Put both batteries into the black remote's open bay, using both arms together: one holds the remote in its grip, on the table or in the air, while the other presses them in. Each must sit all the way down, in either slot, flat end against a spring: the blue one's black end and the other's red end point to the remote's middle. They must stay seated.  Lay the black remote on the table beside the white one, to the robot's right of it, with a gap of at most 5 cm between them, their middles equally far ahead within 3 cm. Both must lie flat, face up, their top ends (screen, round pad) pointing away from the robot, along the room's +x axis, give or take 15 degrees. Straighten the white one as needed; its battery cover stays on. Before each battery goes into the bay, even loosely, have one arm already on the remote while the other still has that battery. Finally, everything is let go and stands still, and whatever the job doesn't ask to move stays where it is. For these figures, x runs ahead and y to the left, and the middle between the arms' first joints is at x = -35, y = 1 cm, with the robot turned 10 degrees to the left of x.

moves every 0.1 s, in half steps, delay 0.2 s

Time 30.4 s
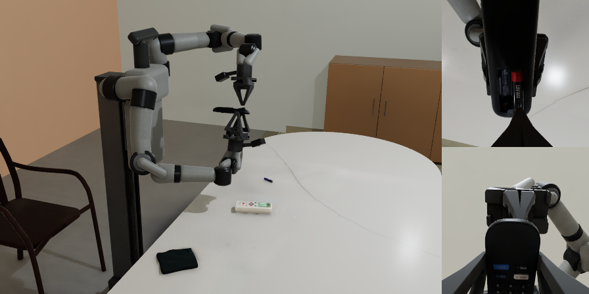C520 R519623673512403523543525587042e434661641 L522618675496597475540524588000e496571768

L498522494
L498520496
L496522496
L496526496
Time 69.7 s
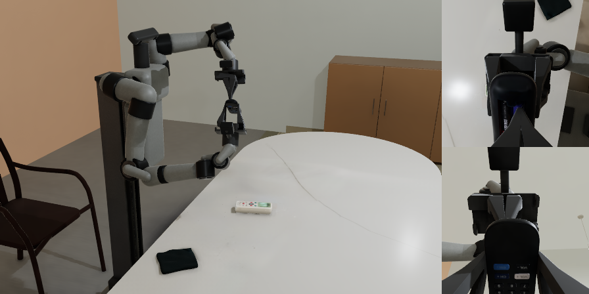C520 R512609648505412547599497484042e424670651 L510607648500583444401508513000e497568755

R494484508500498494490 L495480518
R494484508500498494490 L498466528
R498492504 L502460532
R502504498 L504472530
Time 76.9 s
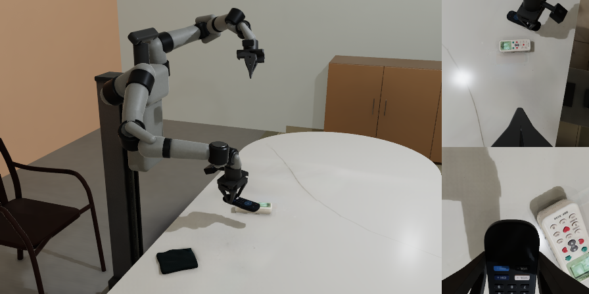C520 R513691625502599514556488582042e432626615 L530597693498583445401507514000e481564789

R504502496488492501490e510480497
R510498491488494497490
R511496489488494497490
R510498497490492497490
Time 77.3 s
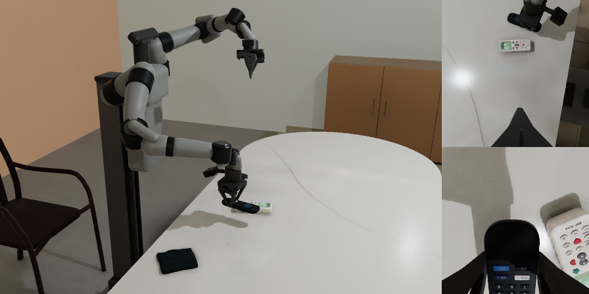C520 R512694625499600506551496586042e434625615 L530597693498583445401507514000e481564789

R508496500490492499490
R506494500494496498490e506486498
R506492500e504484498
R510488495
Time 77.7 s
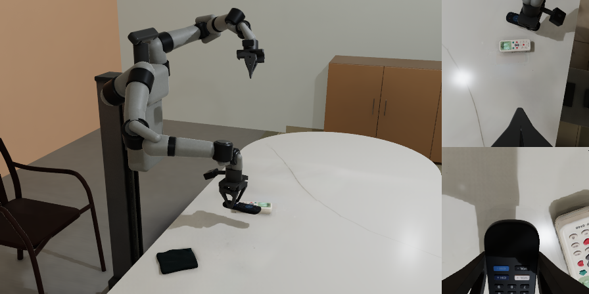C520 R513695625498600500546501589042e435625615 L530597693498583445401507514000e481564789

R510488491
R508490492
R508492494
R506494496
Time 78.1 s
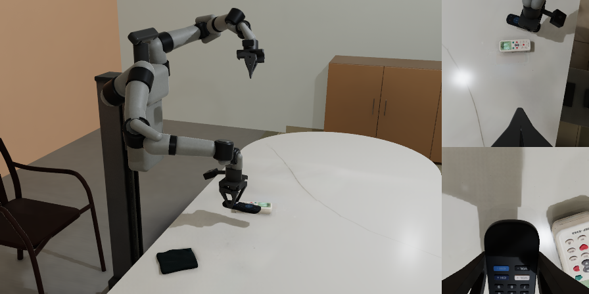C520 R513695625499600500546500589042e435624615 L530597693498583445401507514000e481564789

R504496500
hold
hold
hold
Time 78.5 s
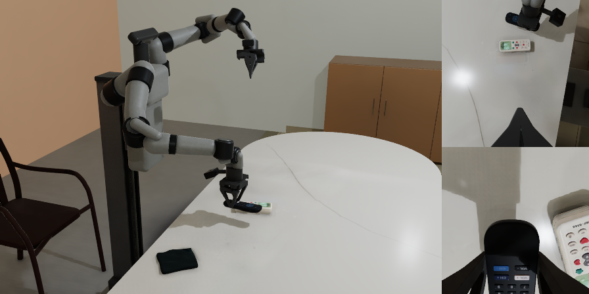C520 R514694625500600500547500588042e436625616 L530597693498583445401507514000e481564789

R504524500
R508546500
R504552506
R493552516506496504490
R495538510504496502490
R496528506
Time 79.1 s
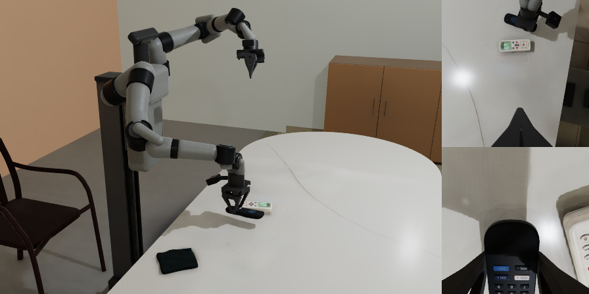C520 R516701623500600499547501588042e437628617 L530597693498583445401507514000e481564789

R496520508
R494516508
R494512506
R496510506
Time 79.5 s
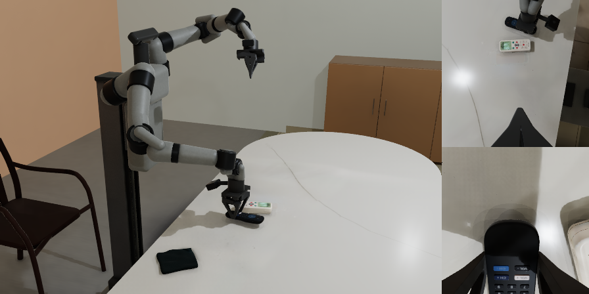C520 R516704623501600499547501588042e438631619 L530597693498583445401507514000e481564789

R496510506502498502516
R494508506502498502516
R494506506502498502512
R494506506
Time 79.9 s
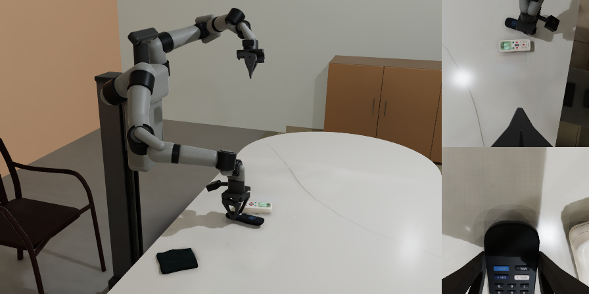C520 R516705623501600499547501588055e438632619 L530597693498583445401507514000e481564789

R494506506
R494506506
R496506504
R498476502
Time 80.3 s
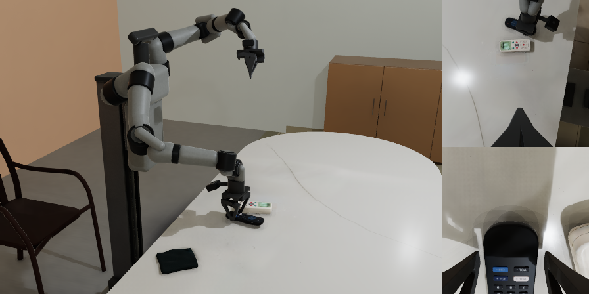C520 R516705624500600499546500589056e438631619 L530597693498583445401507514000e481564789

R498446502
R524444503500486496516
R552456505501474490516
R560478535504470492509
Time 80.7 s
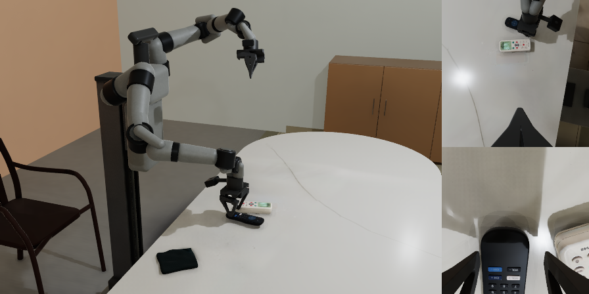C520 R516699625500600501543499590063e440630619 L530597693498583445401507514000e481564789

R555488553504476496500
R549490549502480498500e554484529
R540488538500484498500e543476524
R525486519498490496500
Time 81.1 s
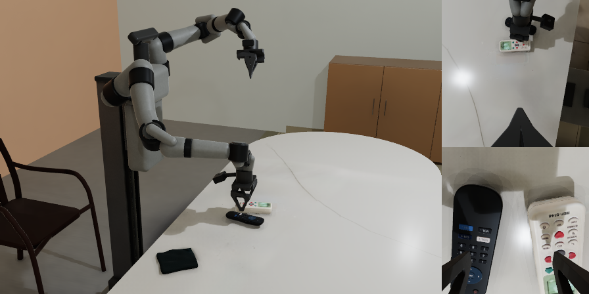C520 R525698632502600504527495596071e449629624 L530597693498583445401507514000e481564789

R519486515498492498500
R515490515496488502500
R519488519496488502500
R519486519498490500500e525470513
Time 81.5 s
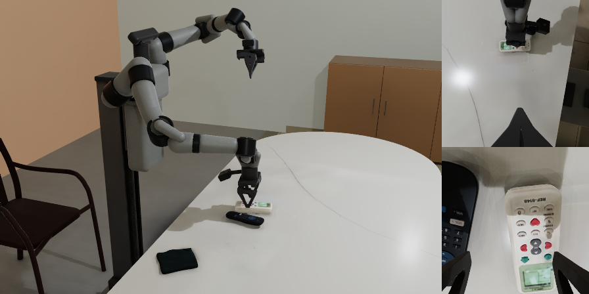C520 R528697635501600503520497598071e455626627 L530597693498583445401507514000e481564789

R515488511498492500500e518468507
R514488503496496498500
R514488503496496498500
R513492509
